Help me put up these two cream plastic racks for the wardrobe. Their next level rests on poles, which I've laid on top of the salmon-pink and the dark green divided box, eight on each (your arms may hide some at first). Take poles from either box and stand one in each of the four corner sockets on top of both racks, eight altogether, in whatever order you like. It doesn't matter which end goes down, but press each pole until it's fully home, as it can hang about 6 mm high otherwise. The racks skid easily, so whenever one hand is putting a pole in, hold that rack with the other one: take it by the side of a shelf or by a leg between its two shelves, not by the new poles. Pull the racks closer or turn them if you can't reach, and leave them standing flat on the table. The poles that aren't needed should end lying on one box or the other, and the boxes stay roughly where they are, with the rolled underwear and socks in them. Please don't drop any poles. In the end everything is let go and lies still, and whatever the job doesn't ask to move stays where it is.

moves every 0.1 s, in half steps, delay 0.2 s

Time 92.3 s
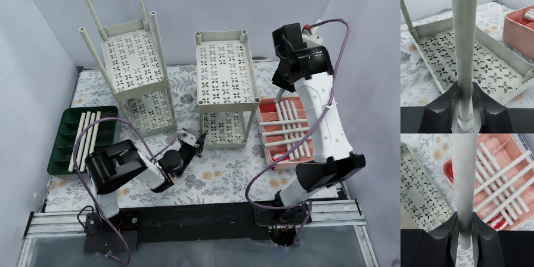C560 R563647382531569566589504454013 L499703367550494586586500450015

R434402543557434477490 L497502463
R418416546555432482490 L497502473
R406430548560430489490 L497502482
R397438549563428494490 L497502482
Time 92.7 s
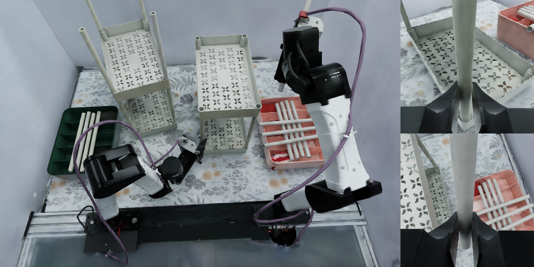C560 R557631381514547587598503483013 L499703363550495586586500449015

R392452549564432500490 L497502482
R390452548567434505490 L497502482
R393458553562440508490 L499502486
R399462556555448510490 L501502490
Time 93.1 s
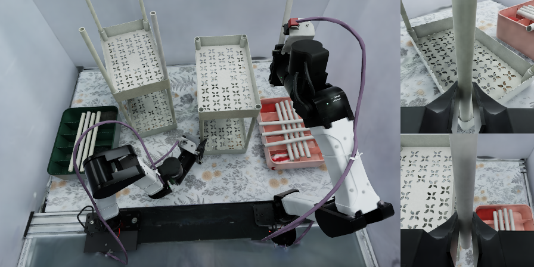C560 R547628382488526596599502512013 L499703362551495586586500449015

R418458558545460510490 L501502496
R433460556536472507490 L503502497
R452468546526480504490
R464484538518486500490
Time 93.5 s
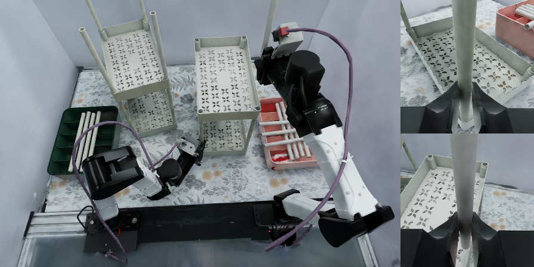C560 R537625387469508595595502530013 L499703361551495586586500449015

R473496532513490500490
R478498529511492499490
R479502527508492499490
R479506527507492498490
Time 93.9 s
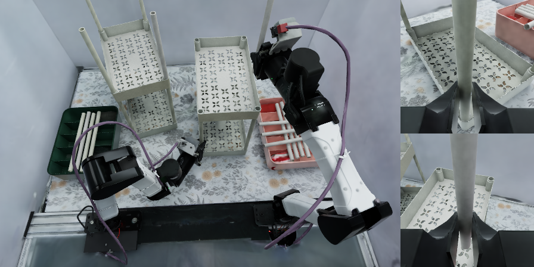C560 R535622388467503594594502533013 L499703361551495586586500449015

R482508524507494498490
R487502518506496500490
R495490509507498501490
R499480502509500502490
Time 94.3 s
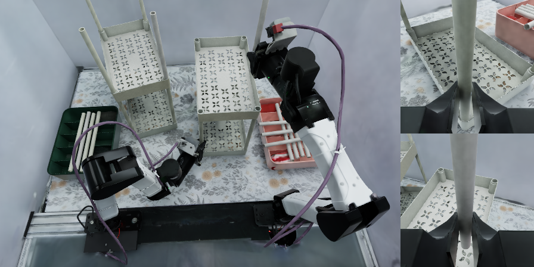C560 R533626391464504593593501536013 L499703361551495586586500449015

R501482498506500502490
R501490498
R503496497
R501498496
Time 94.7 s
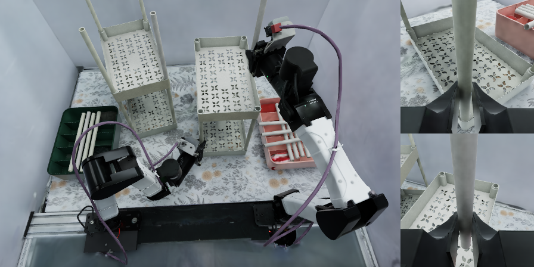C560 R532623392463500593593500537013 L499703361551495586586500449015

hold
R504498498
R504498498
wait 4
R500496497
R500494497
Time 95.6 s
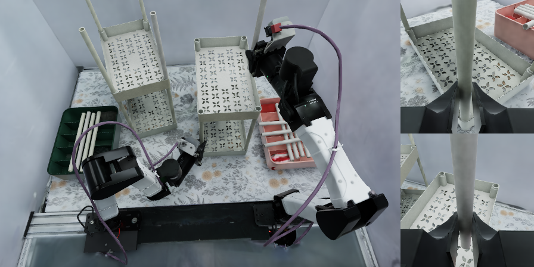C560 R532624392463501593593500537013 L499703361552495585585500448015

R500494497
R501492498
R501494498
R501496498
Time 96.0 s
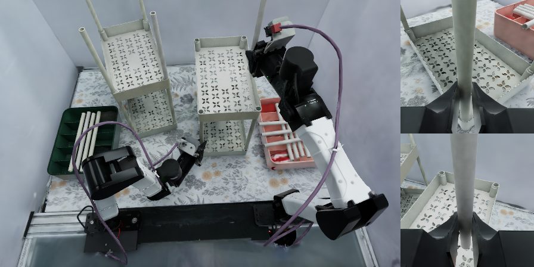C560 R532624392463501593593500537013 L499703361552495585585500448015

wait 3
R492498509
R486498519502498501490 L499504502
R469492545502496501490 L499504502
R453492570502492501490 L499504502
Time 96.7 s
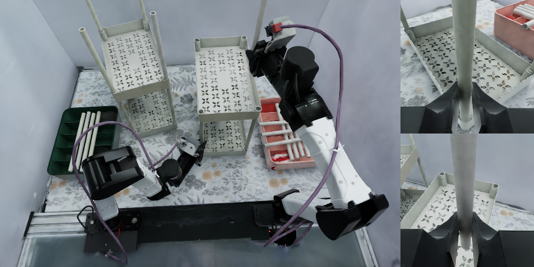C560 R532622392463500593593500537013 L499703361552495585585500448015

R428490599504488501490 L499504502
R412490614504486501490 L499506502
R401484621507484504490 L499506502
R397478622510484504490 L499504502
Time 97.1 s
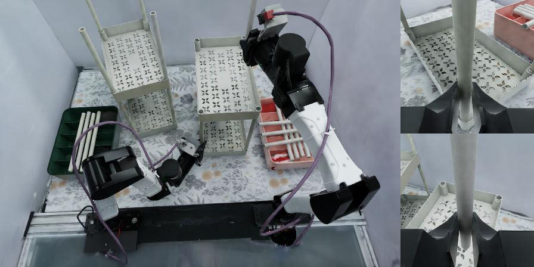C560 R525621404461500592592500539013 L499703361552495585585500448015

R397484620512486505490 L499504502
R395490615509488505490 L499504502
R396504605507490504490 L499504502
R399518598503492503490 L497504500
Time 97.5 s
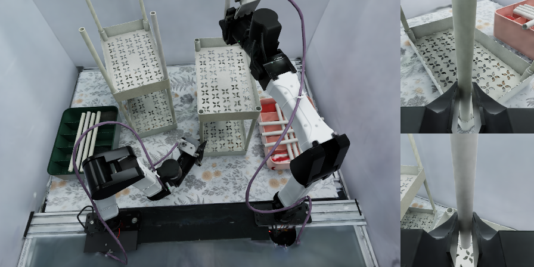C560 R510618423455496589589500545013 L499703361552494585585500448015

R416538578497496500490 L497504500
R429552563494498498490 L497504500
R451566545488500495490 L497504500
R464570535488502495490 L498504499
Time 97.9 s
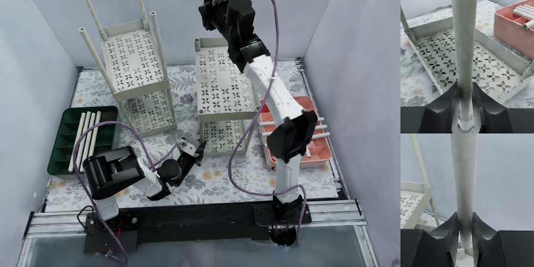C560 R495620437451493587587500549013 L499703361552494585585500448015

R476564524490504494490 L497504500
R483556520491504495490 L497504500
R487544515493502496490 L499504502
R490540512493502496490 L497504500
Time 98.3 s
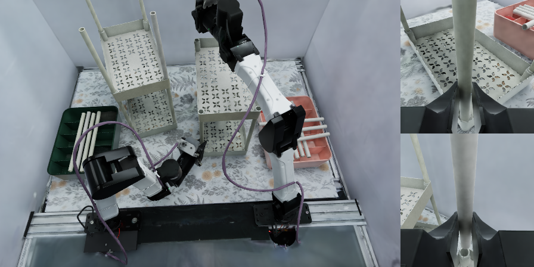C560 R492626440451496587587500549013 L499703361552494585585500448015

R491538513494502498490 L497504500
R491538513494502498490 L497504500
R491538513494502498490 L499504502
R491538513494502498490 L499504502
R492536512494502498490 L497504500
R492530509 L500504500
R495520506 L500504500
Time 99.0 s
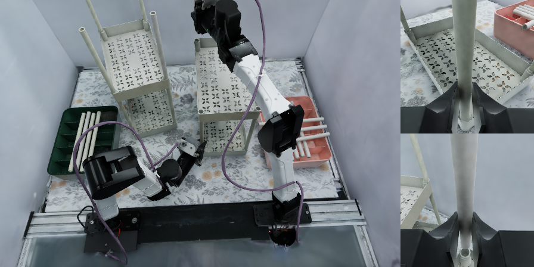C560 R491628441451498587587500549013 L499703361552494585585500448015

R499508502 L499504502
L500504500
R501494498 L500504500
R503488497 L500504500
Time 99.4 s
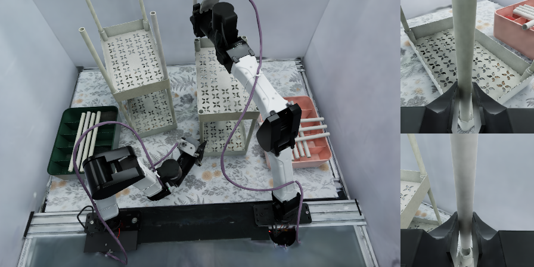C560 R490632442452501588588500548013 L499703361552494585585500448015

R503486497 L500504500
R503488497
R503488497
R503488497
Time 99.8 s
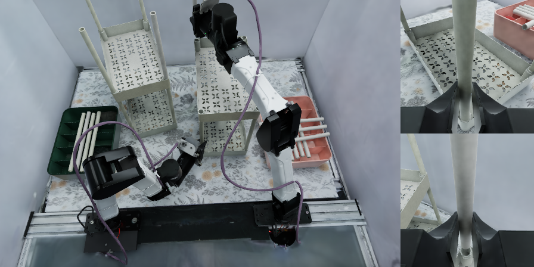C560 R490632442452500588588500548013 L499703361552494585585500448015

R503490497
R503490497
R503490497
R503490497
R503490497
R501490496
R503490497
R503490497
R504500495
R507510492498500499490
R507520492
R504526493
R502526494
R503522497
R503522497
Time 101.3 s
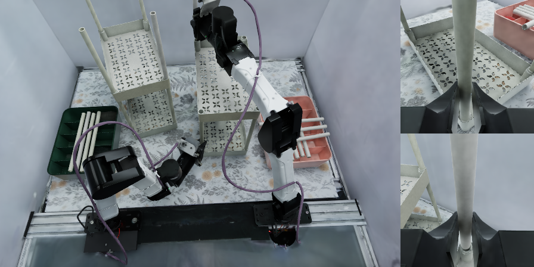C560 R490636441452502588588500548013 L499703361552494585585500448015

R503518497
R501520496
R503526497
R501538498
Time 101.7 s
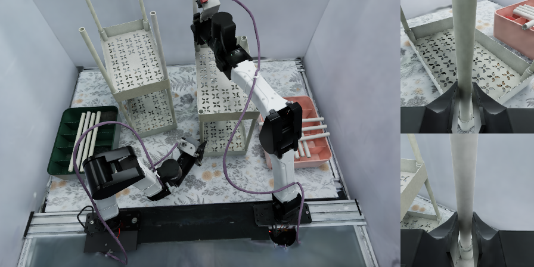C560 R490639442452501588588500548013 L499703361552494585585500448015

R500544500
R500546497495500496490
R500542497491500495490
R504552495484500491490
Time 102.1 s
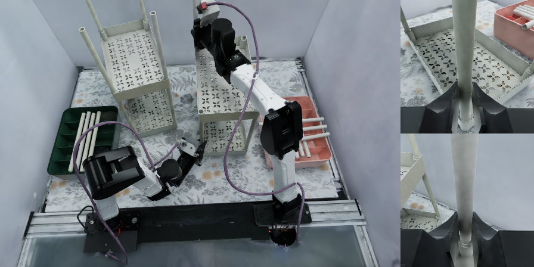C560 R490645442452502588588500548013 L499703361552494585585500448015

R504566493475500486490
R504566493478500486490
R502566494479500487490
R503566497481500489490
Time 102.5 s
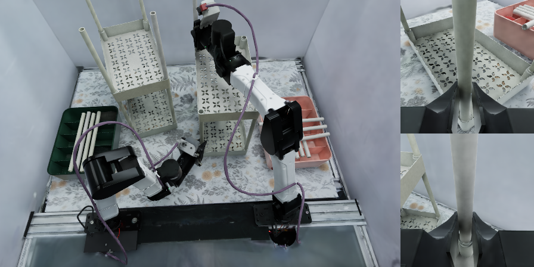C560 R490645442452502588588500548013 L499703361552494585585500448015

R503566497481500489490
R503566497481500489490
R503566497481500489490
R503566497481500489490
R503564497481500489490
R504564495481500489490
R501562496481500489490
R503558497482500490490
R503558497482500490490
R503558497482500490490
R504646493463500479490
R506734490441500467490
R516814472419500453490
R525892453392500441490
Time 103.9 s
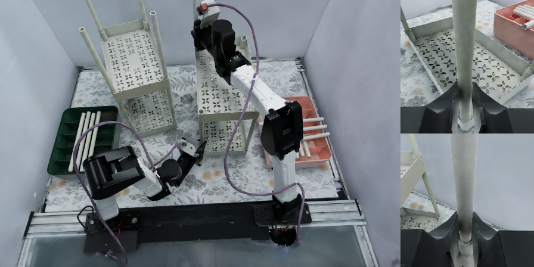C560 R491645441452501588588500548013 L499703360552494585585500448015

R528886450391500440490 L496502502
R529876445389500439490 L496502502
R517794465413498451490 L497502503
R507712485436498463490 L497502503
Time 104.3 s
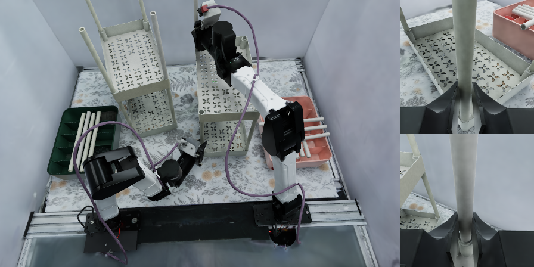C560 R491645441452500588588500548013 L500703360552494585585500448015

R501630493459498477490 L497502503
R499550502482500490490
R499554502482500490490
R499556502482500490490
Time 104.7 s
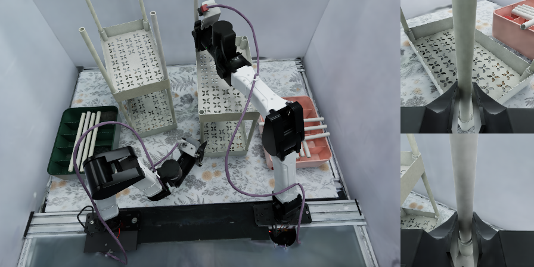C560 R491645441452501588588500548013 L500703360552494585585500447015

R497558503482500490490
R497558503481498489490
R496556502482498490490
R496558502482498490490
R496558502482498490490
R497556503482498490490
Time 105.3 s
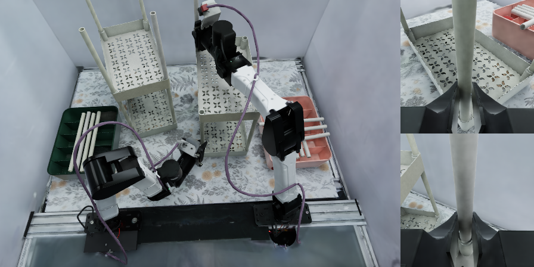C560 R491645441453502588588500547013 L500703360553494585585500447015

R497526503495498496490
R497494503507498504490
R496494502507498504522
R496500502506498502522
R496498502504498501520
R495474503510498506500
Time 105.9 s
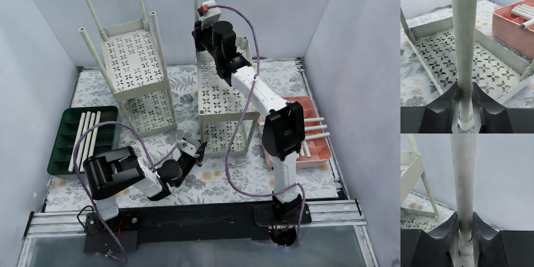C560 R491649441453505588588500547033 L500703360553494585585500447015

R495464503513498506500
R495464503513498506500
R495464503513498506500
R502462494513500506500
R509462484512500505500
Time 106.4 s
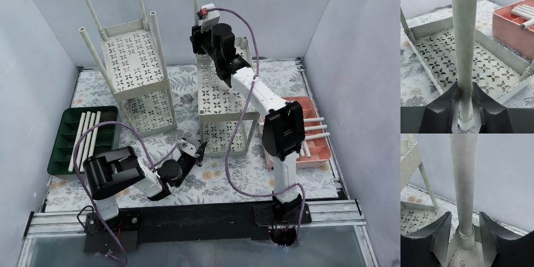C560 R491649441452505588588500548034 L500703360553494585585500447015

R528464455507502504500
R547458430503504503500
R583448410496516499500
R608444408488526495500
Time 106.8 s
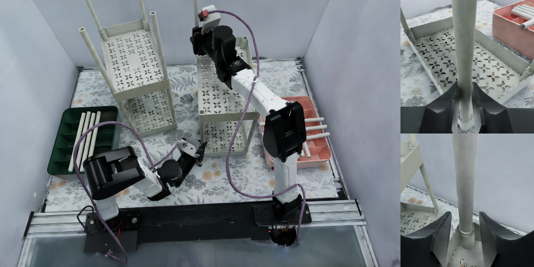C560 R494648435452504588588500548034 L500703360553494585585500447015

R634454418475542492500
R655474431462554489500
R670504441448566487500
R676522446440570487500
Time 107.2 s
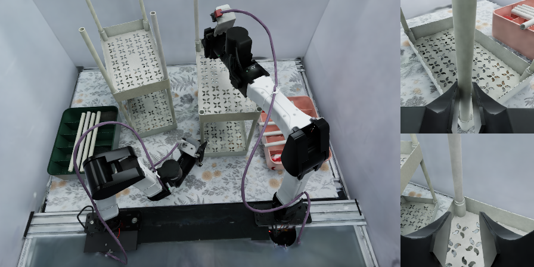C560 R511638422466512593594501534034 L500703360553494585585500447015

R673530441438574492500
R671534431439574495500
R661548427438574499500
R651562427438574502500
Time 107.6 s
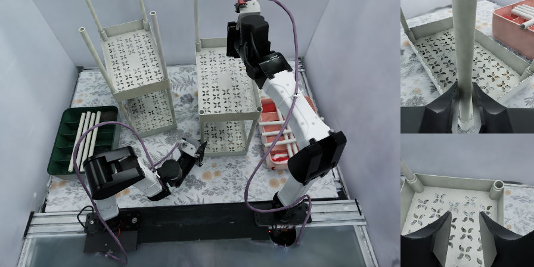C560 R531638417492534594600503507034 L500703360553494585585500447015

R632588429434574506500
R621608427433574511500
R605614424434574515500
R595610421440576517500
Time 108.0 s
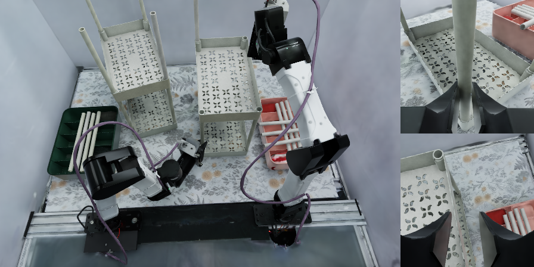C560 R549644409518557580597505474034 L500703360553494585585500447015

R582604420446576522500
R572600422451576523500
R560600428455576527500
R546602431458574533500
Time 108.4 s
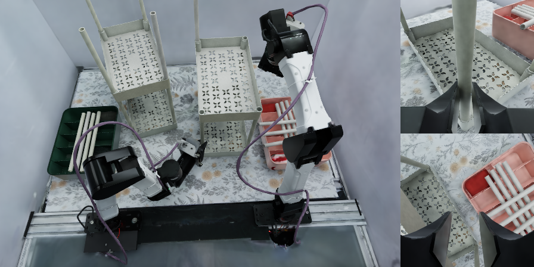C560 R562660400533578553582504443034 L500703360553494585585500447015

R533608434459572538500
R524612436459570541500
R517606441464570545500
R509602444467570548500
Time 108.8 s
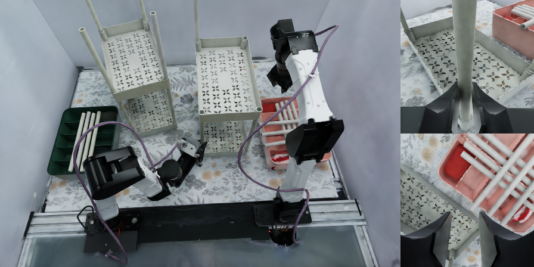C560 R569676392530592524554504416034 L500703360553494585585500447015

R503596450474566549500
R498588459481562547500
R494576471492550540500
R491562479498542536500
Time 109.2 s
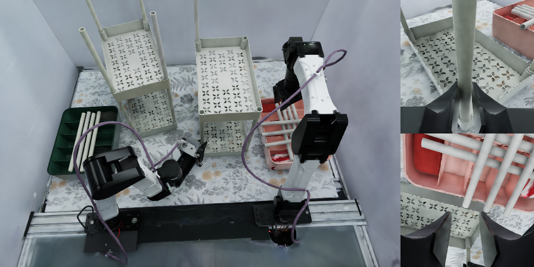C560 R571691385515599502527498404034 L500703360553494585585500447015

R491542489503528524500
R494528495504518517500
R496512499503510508500
R498502493502506504500
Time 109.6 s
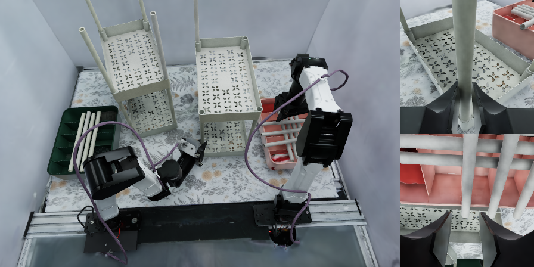C560 R571701383501600501511500401034 L500703360553494585585500447015

R501494490
R503494484
R503494481494504500500
R504494480493504499500
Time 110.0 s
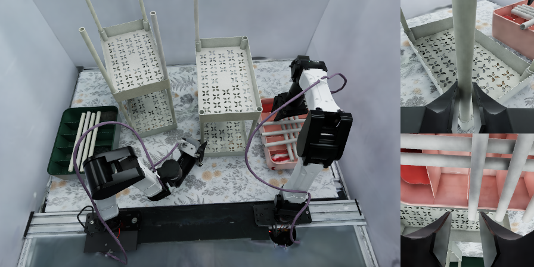C560 R570702385499600504511504401034 L500703360553494585585500447015

R504494480493504499500
R503496481493502499500
R502498486
R501500490
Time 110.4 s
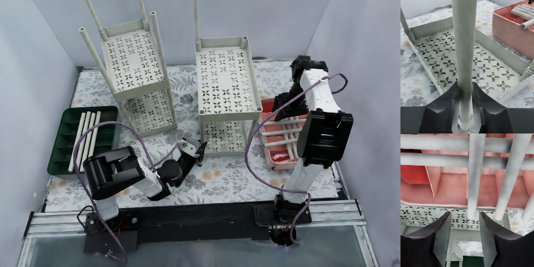C560 R570701384499600502509502400034 L500703360553494585585500447015

R501502496
hold
hold
hold
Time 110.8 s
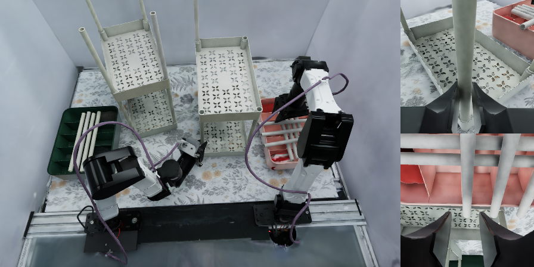C560 R570701383498600501509501400034 L500703360553494585585500447015

hold
R502510501
R500520500
R498536499
R497548503
R499544510506502500500
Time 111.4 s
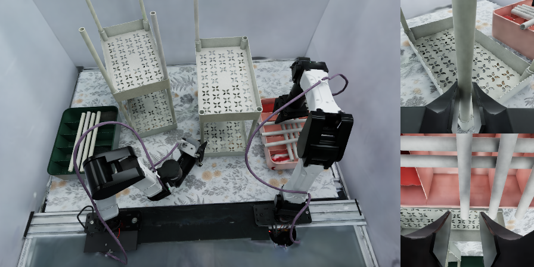C560 R570704381499600498509498400034 L500703360553494585585500447015

R500536516508502499500
R499530520510500498500
R500528518508500499500
R500526518508500499500
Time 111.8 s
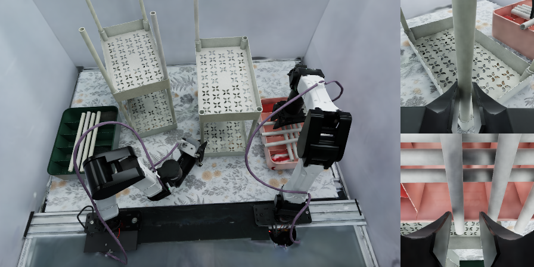C560 R570710380499600497508497400034 L500703360553494585585500447015

R500526516507500501500
R498520514506500500500
R498514514
R498504511
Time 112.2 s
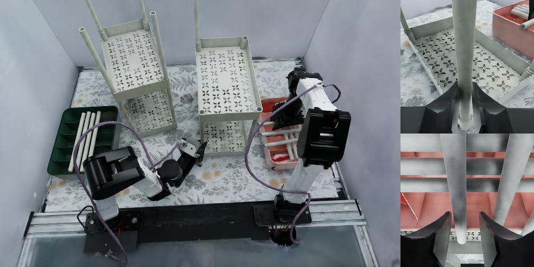C560 R570713381499600499508499400034 L500703360553494585585500447015

R499498510
R498498509503498500466
R498498509503498500466
R498498509503498500479
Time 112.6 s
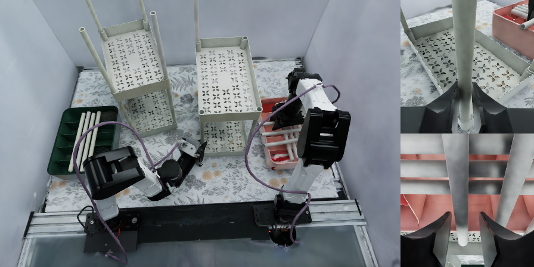C560 R570714381499600500508500400018 L500703360553494585585500447015

R498500509503500500487
R498500509503500500487
R498500509503500500487
R498498509
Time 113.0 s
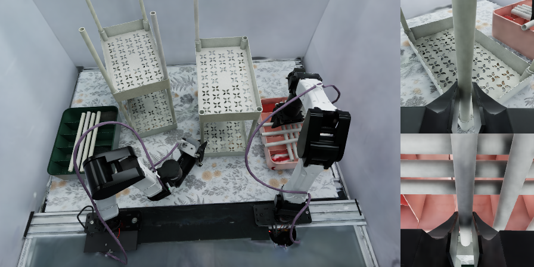C560 R570714381499600500508500400014 L500703360553494585585500447015

R501500508
R501500508
R502500507
R500498506
R500498506
R499498504
R500500506
R500500503
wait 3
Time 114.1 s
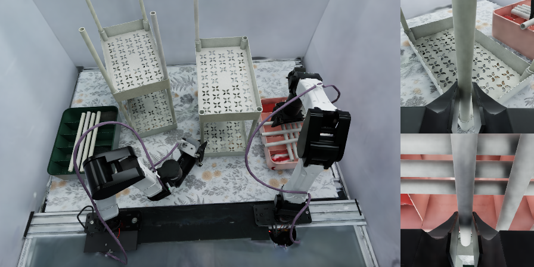C560 R570713382499600501507501400014 L500703360553494585585500447015

R500488497
R498476499
R496448499500496494490
R492428493498494490490
R490408494498482477490
R488396495498470466490
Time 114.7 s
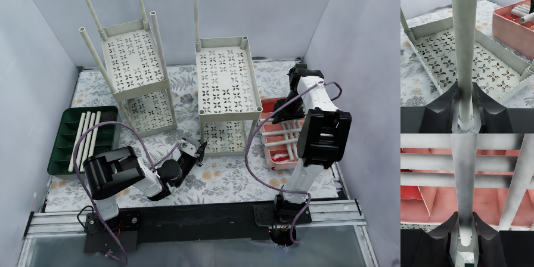C560 R571707385501600505508504400014 L500703360553494585585500447015

R493396499498456456490
R503404503499446449490
R513422503499440443490
R518430507500438442490
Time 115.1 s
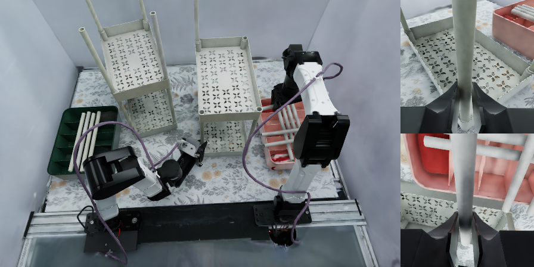C560 R567688391516598515525511404014 L500703360553494585585500447015

R518426516508436441490
R516420524516436442490
R514414533523434443490
R509402542530434447490
